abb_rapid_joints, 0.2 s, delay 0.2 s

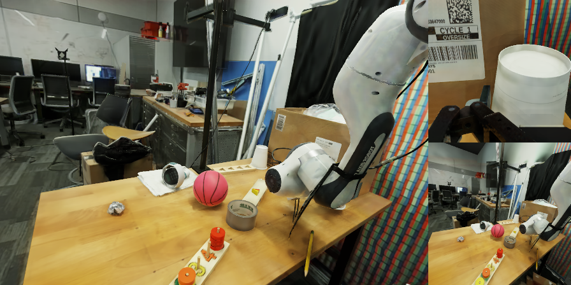R joints -3 26 -8 -131 -89 108 -24, 447 -331 84, -8 -97 -22, -100 8 -1, 74. Camera 131 433 418, 80 -53 -30, -52 -85 10
MoveAbsJ [-3.3,25.7,-8.4,-130.6,-88.9,107.7,-24.0], vmax, fine, tool0;
g_MoveTo 74.3;

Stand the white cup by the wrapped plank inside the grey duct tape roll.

MoveAbsJ [-2.8,23.6,-8.7,-132.3,-88.7,107.3,-24.7], vmax, fine, tool0;
g_MoveTo 73.6;
